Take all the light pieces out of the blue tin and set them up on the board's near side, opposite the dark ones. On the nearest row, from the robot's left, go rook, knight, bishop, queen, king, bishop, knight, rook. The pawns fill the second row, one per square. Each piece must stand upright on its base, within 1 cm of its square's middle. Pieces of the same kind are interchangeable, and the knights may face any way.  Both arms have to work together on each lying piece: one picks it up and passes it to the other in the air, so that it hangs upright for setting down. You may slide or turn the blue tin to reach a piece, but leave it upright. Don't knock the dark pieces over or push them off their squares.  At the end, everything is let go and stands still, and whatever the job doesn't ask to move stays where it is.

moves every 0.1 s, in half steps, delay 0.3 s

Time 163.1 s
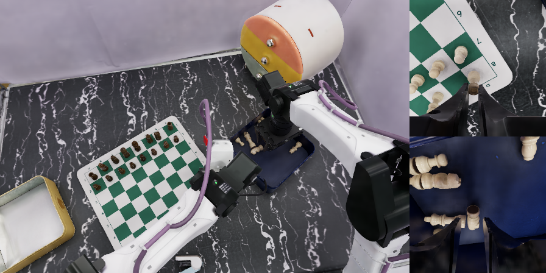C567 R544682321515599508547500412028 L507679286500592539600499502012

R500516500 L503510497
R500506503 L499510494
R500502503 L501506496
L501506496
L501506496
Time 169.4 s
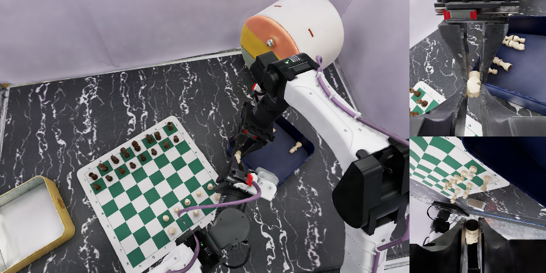C567 R520660307458588476589534469023 L520653301530508595588535469015

hold
hold
R505496507 L496494489
R513490513503500500500 L494490479
R525490526517492496500 L483500458490500510490
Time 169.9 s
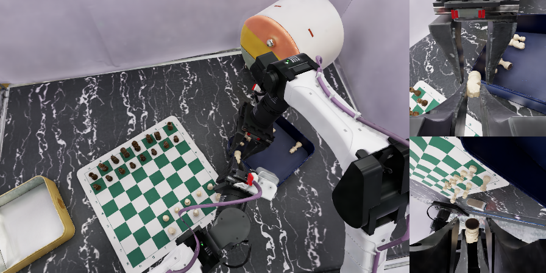C567 R520660306458588476589534469032 L520653301530509595588535469015

R538488539529482493500 L470510439478502521490
R545498562555466486500 L454532424457510540490
R550506585578454481500 L441550421440516554490
R550508593590448475496 L436566424426524561490
R550500593597444473500 L439574426418532562490
R550488590596442468500 L442564435419538558490
R543480590596440465500 L441554436421540552490
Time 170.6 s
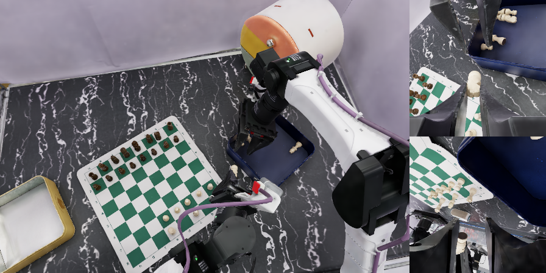C567 R525663311467593486594532488032 L517654291533529590579543457015

R528488582585448469500 L444544433425548547490
R519500575573458474500 L448536431426552543490
R513518557552472483500 L452540432427558538490
R510530542537484489500 L452548432424562536490
R509522530526490493500 L463562454437556529490
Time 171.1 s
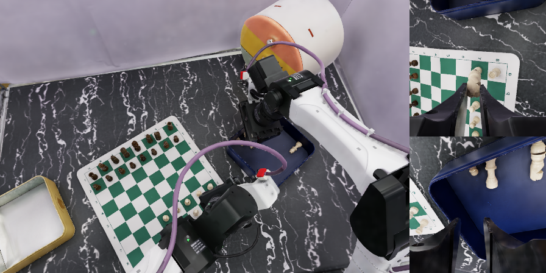C567 R532669319481597518595513530029 L511659284535571561554538425015

R507510524519494495500 L473562476451548519490
R503490528520496498500 L481570485466532511490
R500480528518498500500 L485574490476520507490
R500478528517498498500 L484570485482512506490
R500474526516498500500 L482566480485508506490
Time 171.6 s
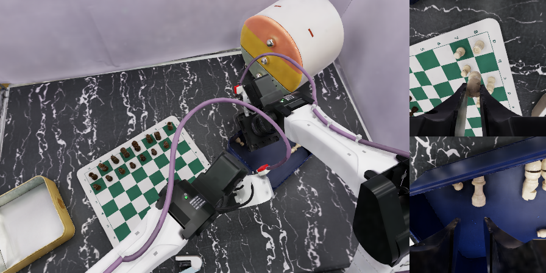C567 R535679319486596525592503540029 L507664281535590525525516405015

R501474524516498500500 L484554482488506505490
R501476524516498500500 L486542486489504504490
R499476523514498499500 L488532490492502504490
R500478516511500499500 L488528490493502502490
R500482510507500501500 L488528490492502504490
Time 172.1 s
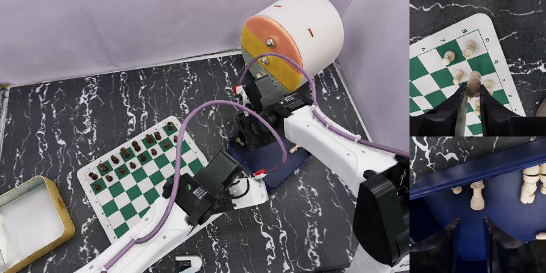C567 R535680321486595527592502540029 L506671280534593517519511402015

R498488506 L488528490492502504490
R497494503 L488526490492502504490
L491520492493500502490
L495510493
hold
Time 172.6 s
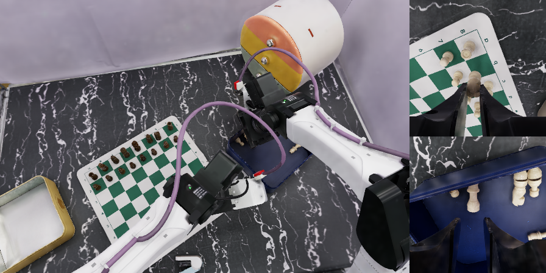C567 R535677323486594532591500541029 L505673280534593515518510402015

hold
hold
hold
R499508502 L500496500499500486490
R497516503 L500494500494502472490
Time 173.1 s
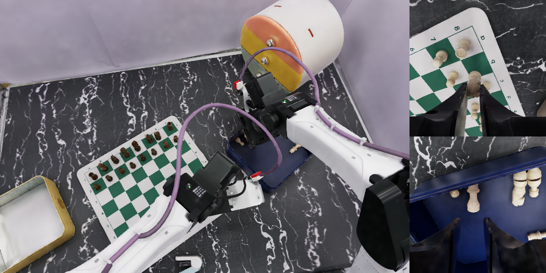C567 R535677323486593533591500541029 L504675279533594513518507402015

R500524500 L500492500496502473490
R503534497496502499500 L506474508502502478490
R504534495 L523464513510504482490
R505534491494502498500 L525472513513504485490
R506534489493502496500 L518484507509504489490
R506534489493502496500 L512494502506502492490
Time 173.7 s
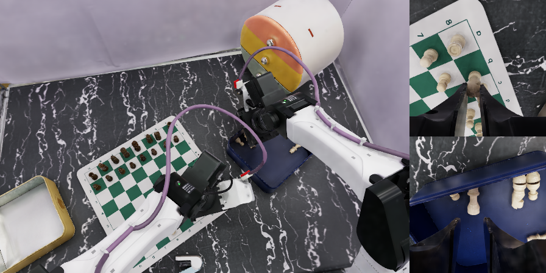C567 R534677324485593534591500541029 L502680278539592507520499402015

R506532489493502496500 L510490500505502494490
R506532489493502496500 L509486502505502494490
R505534491494502498500 L510482503505502494490
R504534495 L510482503505502494490
R502534501 L510482503505502494490
